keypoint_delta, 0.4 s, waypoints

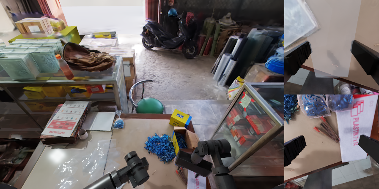R 258 867 269, 0 100 0, 91 0 -42, 96. L -53 907 247, 0 100 0, 90 0 44, 67. Base. Camera 965, 0 68 73, 100 1 0

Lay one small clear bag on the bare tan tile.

R500500500496500502504500498 L579520481488500501516500495 B499500499
